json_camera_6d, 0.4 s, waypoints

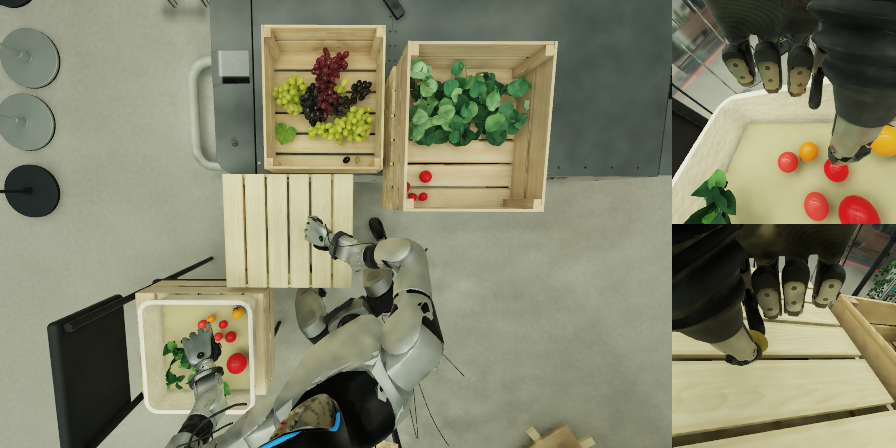R -57 20 824, -3 1 100, -96 -29 -3, 12, tips -22 78 138, -23 107 141, -20 81 88, -31 82 80, -48 89 77. L -357 327 755, -7 11 99, -50 -86 6, 46, tips 4 63 143, 3 125 144, 11 84 89, 24 88 82, 39 94 78. Camera 987, 0 10 -99
{"right": {"position": [-0.057, 0.020, 0.824], "rotation": [-0.293, 0.956, -0.016, -0.956, -0.293, -0.026], "gripper": 0.012, "thumb": [-0.022, 0.078, 0.138], "index": [-0.023, 0.107, 0.141], "middle": [-0.020, 0.081, 0.088], "ring": [-0.031, 0.082, 0.080], "little": [-0.048, 0.089, 0.077]}, "left": {"position": [-0.357, 0.327, 0.755], "rotation": [-0.863, 0.492, -0.116, -0.501, -0.863, 0.063], "gripper": 0.046, "thumb": [0.004, 0.063, 0.143], "index": [0.003, 0.125, 0.144], "middle": [0.011, 0.084, 0.089], "ring": [0.024, 0.088, 0.082], "little": [0.039, 0.094, 0.078]}}

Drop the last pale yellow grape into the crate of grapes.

{"right": {"position": [0.003, -0.124, 0.794], "rotation": [-0.498, 0.846, 0.192, -0.863, -0.506, -0.011], "gripper": 0.000, "thumb": [-0.022, 0.078, 0.138], "index": [-0.023, 0.107, 0.141], "middle": [-0.020, 0.081, 0.088], "ring": [-0.031, 0.082, 0.080], "little": [-0.048, 0.089, 0.077]}, "left": {"position": [-0.357, 0.327, 0.754], "rotation": [-0.863, 0.492, -0.117, -0.501, -0.863, 0.062], "gripper": 0.049, "thumb": [0.004, 0.064, 0.143], "index": [0.003, 0.124, 0.144], "middle": [0.011, 0.084, 0.089], "ring": [0.024, 0.088, 0.082], "little": [0.039, 0.094, 0.078]}}
